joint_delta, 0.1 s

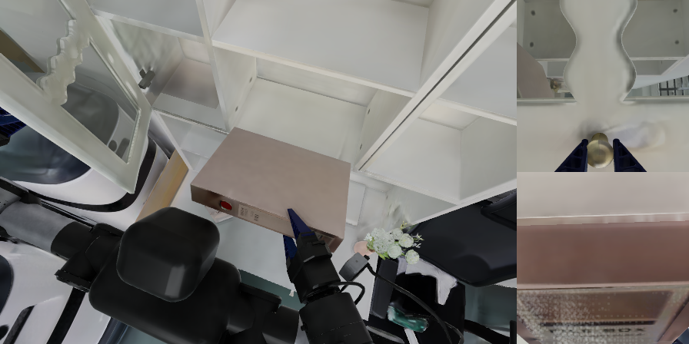R joints -9 -90 -96 -126 -130 90 43, 206 -218 660, 80 50 -33, -38 0 -93, 56. L joints 5 100 98 -84 147 83 3, 190 259 827, 57 -82 0, 0 0 100, 19. Camera 82 -196 1159, 38 14 -92, 34 -94 0

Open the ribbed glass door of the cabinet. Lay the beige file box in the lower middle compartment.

R500501501499502498499459 L500500500500500500500481
